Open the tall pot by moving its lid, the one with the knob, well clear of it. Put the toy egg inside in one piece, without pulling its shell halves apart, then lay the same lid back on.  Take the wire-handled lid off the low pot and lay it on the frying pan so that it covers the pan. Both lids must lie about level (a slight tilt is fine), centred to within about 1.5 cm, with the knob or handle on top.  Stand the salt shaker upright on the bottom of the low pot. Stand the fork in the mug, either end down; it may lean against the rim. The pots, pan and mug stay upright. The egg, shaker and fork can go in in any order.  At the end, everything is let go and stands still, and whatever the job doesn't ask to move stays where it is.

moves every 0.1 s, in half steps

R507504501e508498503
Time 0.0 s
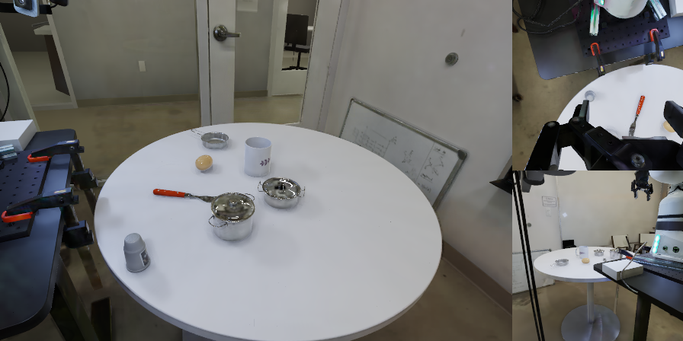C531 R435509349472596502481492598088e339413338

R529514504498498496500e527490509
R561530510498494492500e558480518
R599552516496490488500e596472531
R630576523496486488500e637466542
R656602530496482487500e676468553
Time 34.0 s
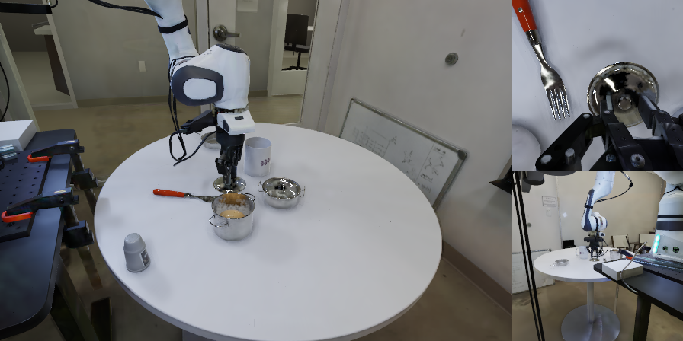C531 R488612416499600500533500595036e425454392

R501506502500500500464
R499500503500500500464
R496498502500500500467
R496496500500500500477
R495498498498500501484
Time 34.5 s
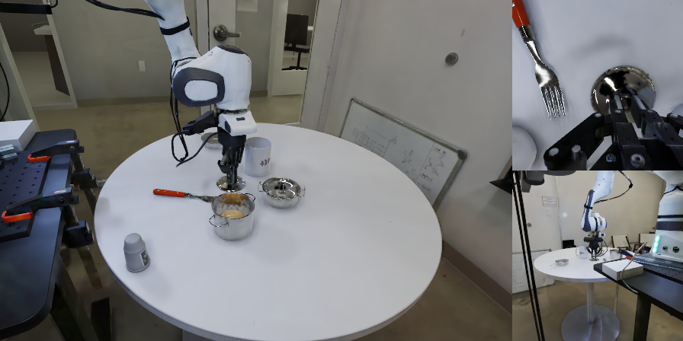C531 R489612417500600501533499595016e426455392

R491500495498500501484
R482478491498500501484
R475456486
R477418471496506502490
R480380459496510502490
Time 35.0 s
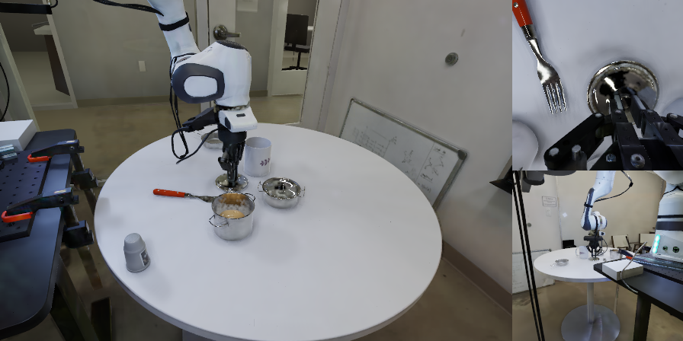C531 R490608416501600501533499594016e424452391

R487364428497516504490
R484364405498520505490
R482388395498524505490
R479414394498524505490
R477436400498522505490
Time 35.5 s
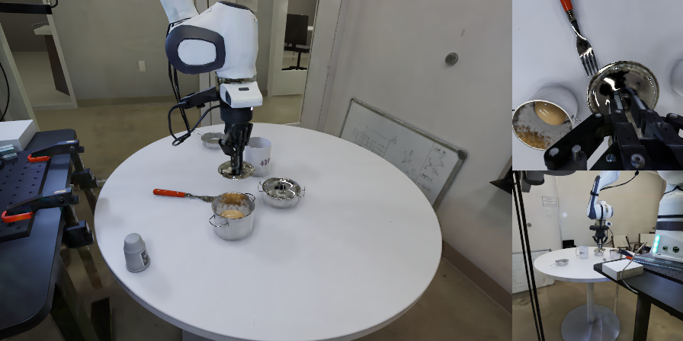C531 R493590401502600500543499590016e419438383

R477448404498522505490
R479454408498522505490
R482454410500522504490
R485454411501522506490
R486454413501522506490
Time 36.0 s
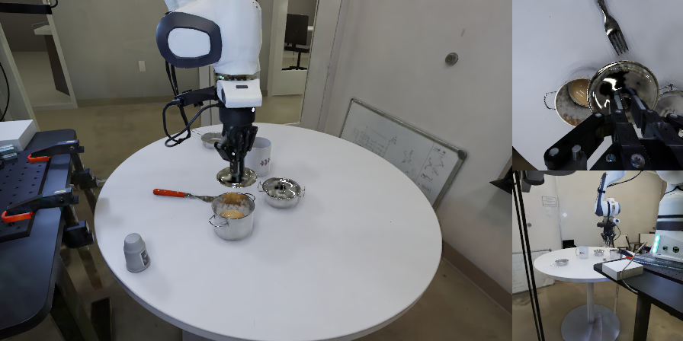C531 R495585385502600499554500584016e418434377

R482462437501516506490
R482466442502516504490
R480472450502514504490
R480476450502512504490
R481478458500510504490
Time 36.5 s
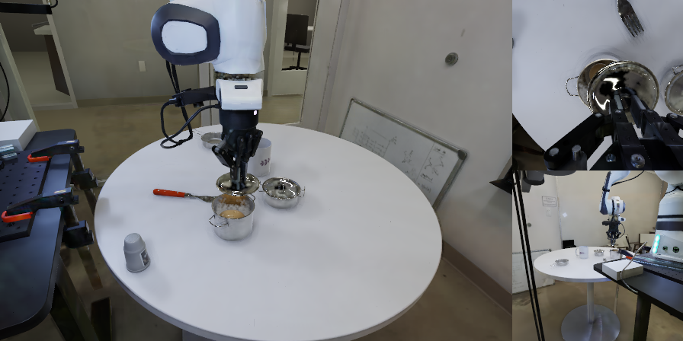C531 R496582374501600499561500579016e418432373

R481486467500506504490
R480492474
R480496478
R482498478
R484502477
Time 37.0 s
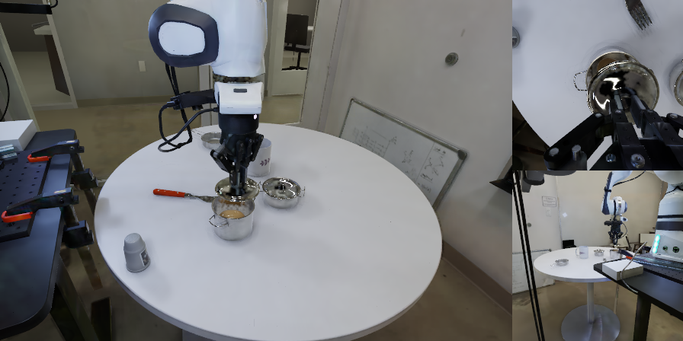C531 R496582370501600499562500578016e418432371

R485504478
R486508480
R487506487
R488502493
R489500496
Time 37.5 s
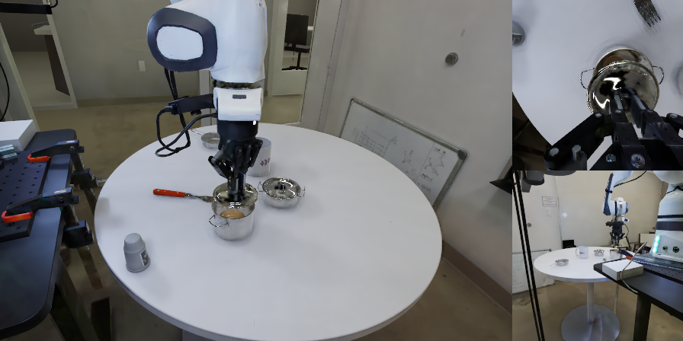C531 R495584367500600499562501578016e419432370

R490496498
R492496497
R492496497
R492496497
R490496498
R493496499
R494494501
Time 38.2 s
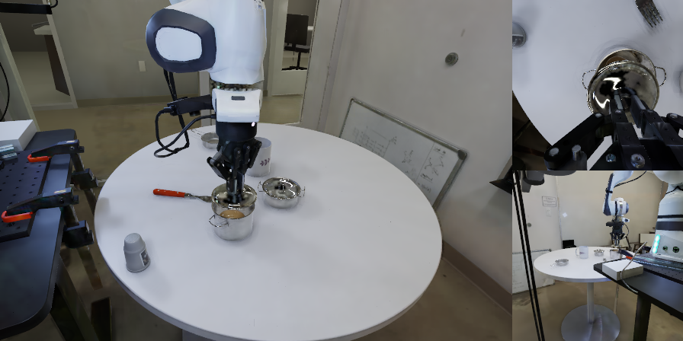C531 R495584367500600499563501578016e419432370

R496494502
R496494502
R498494501
R498494501
hold
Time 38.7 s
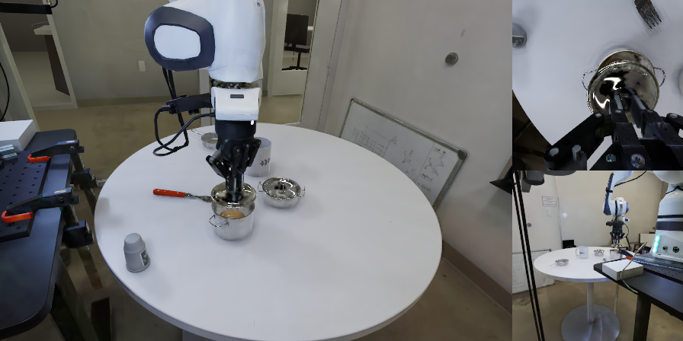C531 R494583367500600500563500578016e419432370

hold
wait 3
R503516505
R505528511
R505528511
R508538507
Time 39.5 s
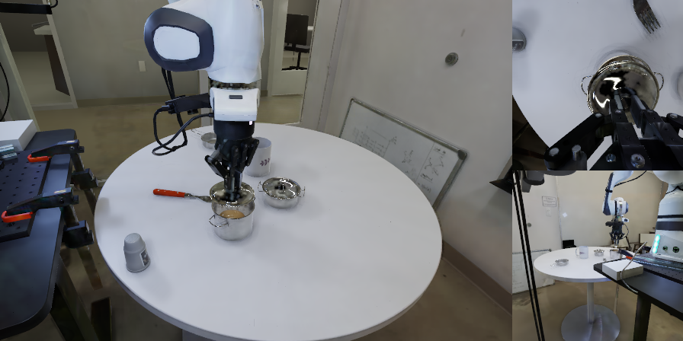C531 R493584369499600500562501578016e419432370

R513542503
R518544500
R522542500
R524540499
R525538501
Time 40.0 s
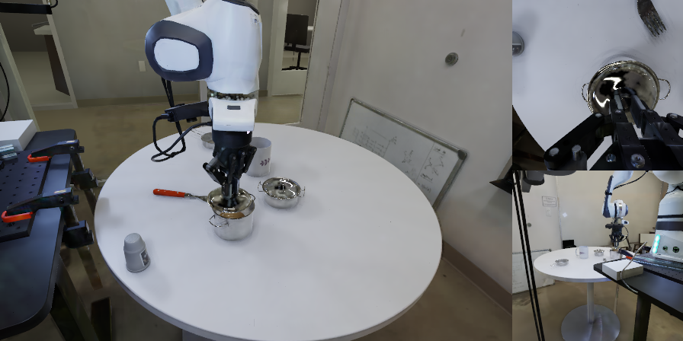C531 R492589369498600500562501578016e421434370

R525538501
R522538500
R522532500
R522528500
R522522500
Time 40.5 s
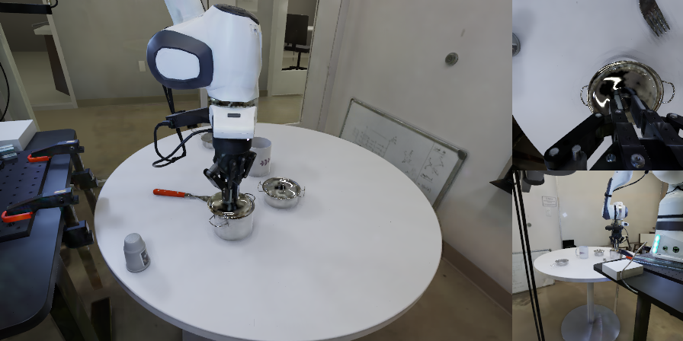C531 R492592369498600500562502578016e423436371

R522518500
R522518500
R522518500
R518516500
R511516499
